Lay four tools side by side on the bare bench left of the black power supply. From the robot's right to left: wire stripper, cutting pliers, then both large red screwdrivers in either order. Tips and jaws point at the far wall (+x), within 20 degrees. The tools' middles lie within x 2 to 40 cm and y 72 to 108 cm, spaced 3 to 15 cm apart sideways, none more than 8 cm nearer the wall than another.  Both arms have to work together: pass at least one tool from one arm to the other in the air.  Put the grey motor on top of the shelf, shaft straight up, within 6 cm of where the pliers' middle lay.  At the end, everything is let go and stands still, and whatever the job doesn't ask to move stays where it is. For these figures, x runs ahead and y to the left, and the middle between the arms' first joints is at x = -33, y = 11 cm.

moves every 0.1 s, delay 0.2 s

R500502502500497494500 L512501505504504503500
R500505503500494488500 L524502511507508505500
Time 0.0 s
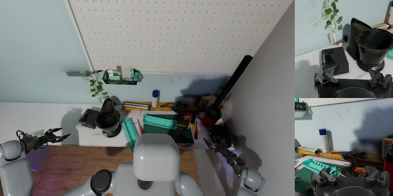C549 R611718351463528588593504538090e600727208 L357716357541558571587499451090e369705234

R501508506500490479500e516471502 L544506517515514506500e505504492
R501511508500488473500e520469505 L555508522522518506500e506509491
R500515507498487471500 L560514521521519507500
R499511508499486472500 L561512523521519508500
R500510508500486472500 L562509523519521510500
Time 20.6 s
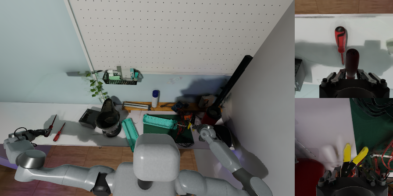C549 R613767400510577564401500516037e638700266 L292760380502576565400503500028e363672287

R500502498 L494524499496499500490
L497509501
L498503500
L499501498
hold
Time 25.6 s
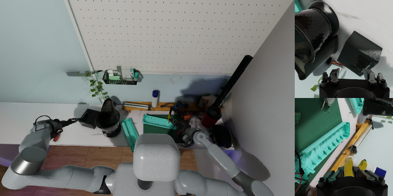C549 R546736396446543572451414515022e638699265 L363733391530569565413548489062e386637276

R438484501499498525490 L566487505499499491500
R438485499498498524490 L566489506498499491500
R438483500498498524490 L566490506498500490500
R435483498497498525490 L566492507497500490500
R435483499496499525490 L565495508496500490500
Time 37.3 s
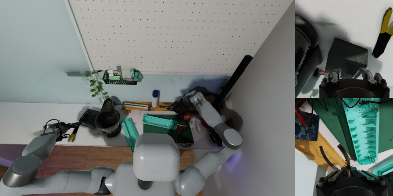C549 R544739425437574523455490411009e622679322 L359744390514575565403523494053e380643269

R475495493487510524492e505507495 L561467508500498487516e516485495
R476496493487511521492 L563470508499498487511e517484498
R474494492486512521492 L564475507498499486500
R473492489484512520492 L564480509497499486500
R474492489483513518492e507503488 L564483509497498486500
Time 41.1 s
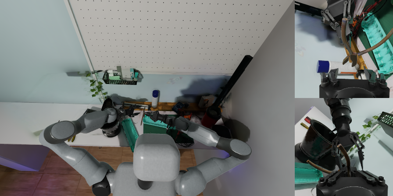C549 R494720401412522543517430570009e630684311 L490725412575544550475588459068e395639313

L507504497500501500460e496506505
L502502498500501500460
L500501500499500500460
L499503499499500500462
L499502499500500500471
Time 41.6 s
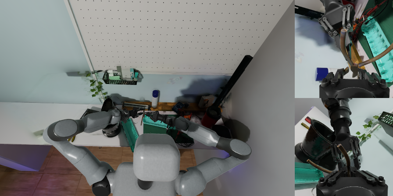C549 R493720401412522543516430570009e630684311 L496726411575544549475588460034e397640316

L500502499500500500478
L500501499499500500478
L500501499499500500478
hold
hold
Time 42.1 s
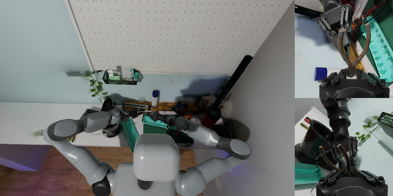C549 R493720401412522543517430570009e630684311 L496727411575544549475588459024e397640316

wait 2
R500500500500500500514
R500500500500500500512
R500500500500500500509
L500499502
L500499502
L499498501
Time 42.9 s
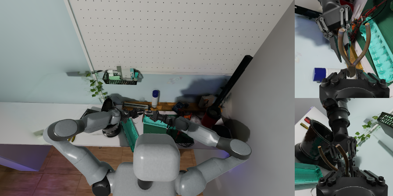C549 R494720401412522543517430570019e630684310 L496728410575545548474587459024e397640316

L500498501
R512498493500500499500
R523496487500499498500
R529500478503496489500 L488493501
R529506471505493481500 L476486501
R517509474506492478500 L454481501504499504490
R505514480507492477500 L441480497507499507490
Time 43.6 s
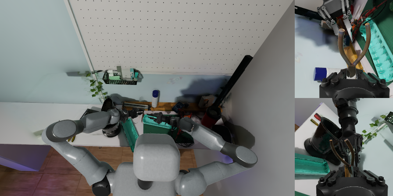C549 R502722394414532539504428569019e634686302 L493726410575545548474587459024e394640313

R496517481507491476500 L434485495508499510490e462515449
R494518481506490475500 L434492493509499513490e463521451
R494518482506489474540 L435494493510499515490
R495517483506490474540 L436496491511500517490
R495518483506490474538 L435498491510500517490e480520454
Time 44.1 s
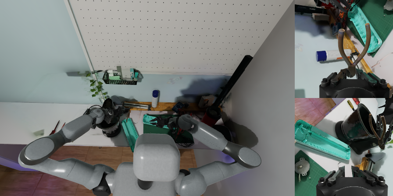C549 R506731384429563532462428558024e632679302 L462720407566552555457585470024e380645290

R495518483506489474519e474464526 L435499490509499517490e481524456
R495517483505489474508e468463527 L436498491509499517490
R494516482505489475500 L436498491509500517490
R494515482505489474500 L434502493507500515490
R495514483505489473500 L433504494506500514490
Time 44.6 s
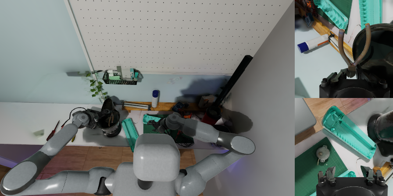C549 R505739377459586531425449542067e618661314 L428719402547561564430570485024e373652268

R496516486505489473500 L432508496505500514490
R497519487505490473500 L433511498504500513490
R501534495505491475500 L434515500502500512490
R504547502504491478500 L434518500501500511490e503495503
R507545504501495487500e461506531 L434520502501500511490e503491510
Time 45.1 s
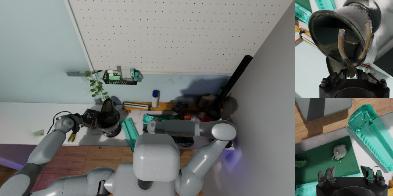C549 R505748371495593536404485525067e593642325 L394724398531566568413549493024e373657258

R505534505499498495500e486515524 L432524502500499512490
R503518502 L434525503501500511490
R501507500 L435524503502501510490
L433524503502501511490e496502521
L432523503502501512490e496501523
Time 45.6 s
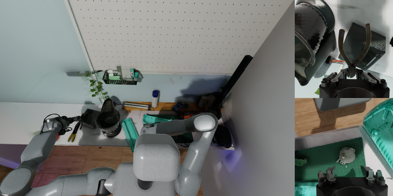C549 R507763373507592538402500519067e578642335 L362735398519570569405530496024e371658262

L434528501500500512490
Re504506504 L436530502500500511490
Re505507505 L444539504499501511490
L450544506499500510490
L467553505498500506490e489530524
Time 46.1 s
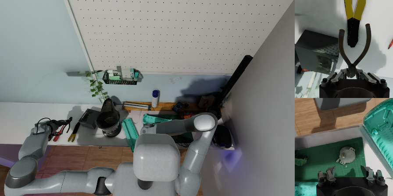C549 R507763373507592538402500519067e578643335 L330750399507572569400510500024e366665272

L477559503497500504490e490533523
L488545501497500503490
L495527500
L498506503
Re503504503 L499501502
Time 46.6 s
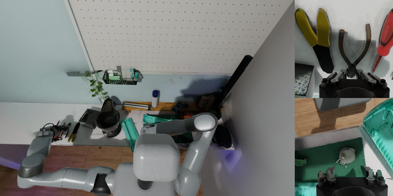C549 R506763373507592538402500519067e578644336 L317776399501575566400501500024e360680282

Re503504502 L499499502
L499498502
hold
hold
R500510500 L499501500
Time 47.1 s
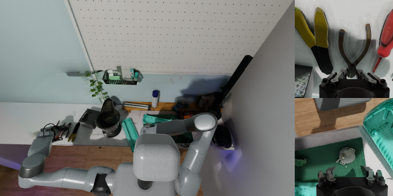C549 R507763373507592538402500519067e579645337 L317777400501575566400501500024e360682282

R500520499500501500500 L500503500
R501531497 L500506500
R501537496 L500508500
R502530495 L500507501
R502520494e497517514 L500504501
R500510497500500499460e500512509 L500503500500500500516
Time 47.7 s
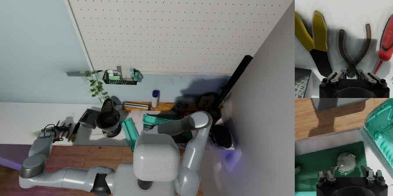C549 R506774374507592539402499520067e575649342 L317779400501575566400501500024e360683282

R500505496499501500460 L500503499500500500516
R500501498499500500460 L500503499500500500513
R500501499500500500460 L500503498
R500501499500500500460 L500503498
R500500498500500500460 L500503498
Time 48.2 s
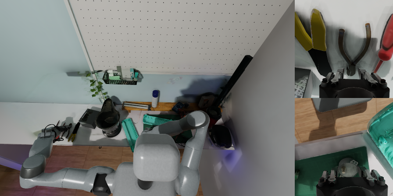C549 R506778373508592538402500521048e574653345 L317779401501574567400501500037e360684282

L500502498
L500502498
L500502498
L500502499
L500502499
L501502499
L501502499
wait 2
R500487501 L500493498
R500474501 L500485497
R503455511501499500490 L497470495
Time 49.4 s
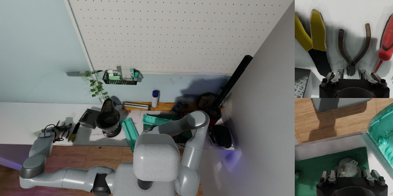C549 R507777372508592538402500521048e575653344 L317779400501575567400501500037e360683282

R507443518 L495459494
R517449538504500499490 L489458489
R525463550505500497490 L487463484
R532478555504501496490 L483467481e510475496
R534485557504500498490 L480467480e509477497
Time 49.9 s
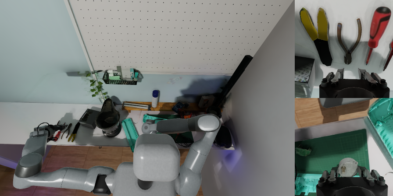C549 R511758380510592539401503517048e584646335 L314765395501575566400501500037e363671280

R536489557503499500490 L477469478
R536490556503498502490 L477470477
R536489556502497503490 L480475483
R537489555500496503490 L485480488
R537486556498496503490 L493488495
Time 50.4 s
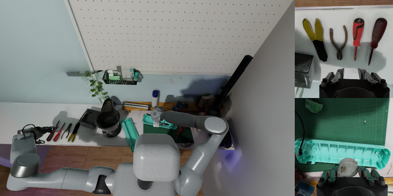C549 R527751408509589544401505511048e593649332 L305752383501575566400501500037e367662278

R537485556497496504490 L497492500
R537490558497497504490 L500495503
R538496558497498502490 L500495503
R532514553499498501490 L501495503
R526528549500498501490 L501495503
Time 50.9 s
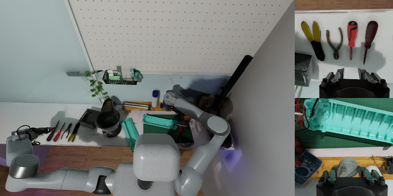C549 R543746436500592539400501500048e598656334 L302749380501575566400501500037e367661276

R515535528 L501496503
R513529515500501497490e489510513 L500497502
R501518506 L500498501
R500510502
R500504502
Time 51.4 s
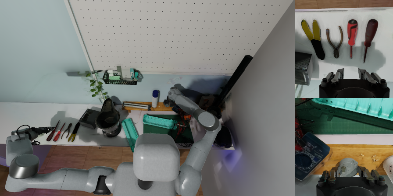C549 R552758452499592538400500497048e592662343 L302748380501575566400501500037e367661276

R500504502
R500503501e492492501
R500502501e490490500
hold
hold
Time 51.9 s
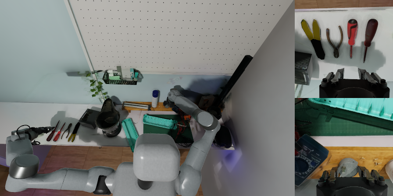C549 R552761452498592539400499497048e591663344 L302748380501575566400501500037e367661276

hold
hold
R500499500500500500515
R500500500500500500515
R500500501500500500512
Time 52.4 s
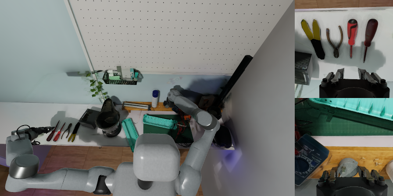C549 R552761452499592539400500497049e590661344 L302748380501575566400501500037e367661276

R500500500
hold
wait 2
R500494497
R500488494
R500477490
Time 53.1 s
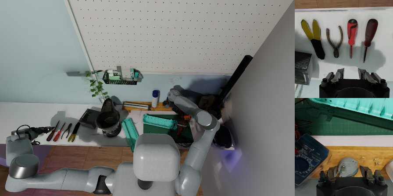C549 R552761452499592539400500497061e590661343 L302748380501575566400501500037e367661276

R501471487
R500467487e500476482
R501467487e498475481
R501473490
R500479492
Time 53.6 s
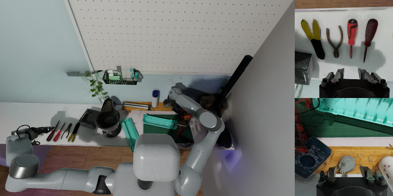C549 R552749446498592538400499498061e591654338 L302748380501575566400501500037e367661276

R500490495
R501496499
hold
hold
hold
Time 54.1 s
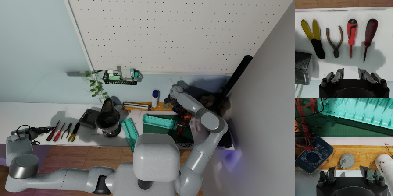C549 R552743444499592539400500497061e590648333 L302748380501575566400501500037e367661276

hold
hold
hold
hold
hold
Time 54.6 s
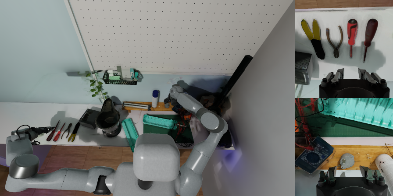C549 R552743444499592539400500497061e590648333 L302748380501575566400501500038e367661276

hold
hold
hold
hold
hold
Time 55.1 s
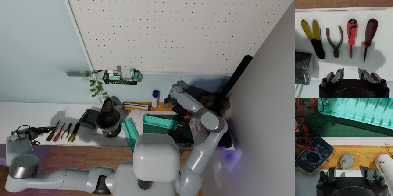C549 R552742444499592539400500497061e590648333 L302748380501575566400501500038e367661276

hold
hold
hold
hold
hold
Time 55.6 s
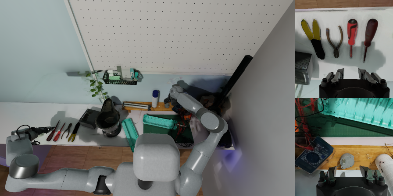C549 R552742444499592539400500497061e590648333 L302748380501575566400501500038e367661276

done
